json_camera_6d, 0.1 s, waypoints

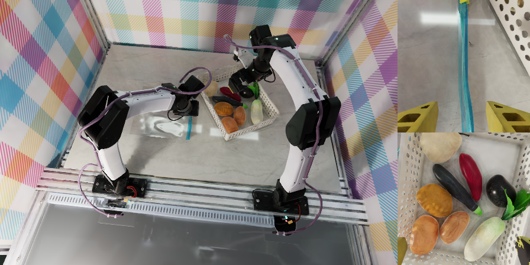R 179 -195 861, -20 20 96, 83 -49 28, 100. L -46 -97 946, 9 3 100, 99 5 -9, 43. Camera 860, 2 -47 -88
{"right": {"position": [0.179, -0.195, 0.861], "rotation": [-0.525, -0.848, 0.071, 0.827, -0.488, 0.277], "gripper": 0.100}, "left": {"position": [-0.046, -0.097, 0.946], "rotation": [0.055, -0.998, 0.026, 0.995, 0.053, -0.090], "gripper": 0.043}}

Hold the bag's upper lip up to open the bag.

{"right": {"position": [0.178, -0.193, 0.861], "rotation": [-0.521, -0.851, 0.062, 0.829, -0.487, 0.275], "gripper": 0.100}, "left": {"position": [-0.038, -0.115, 0.954], "rotation": [0.059, -0.998, 0.031, 0.994, 0.056, -0.092], "gripper": 0.042}}
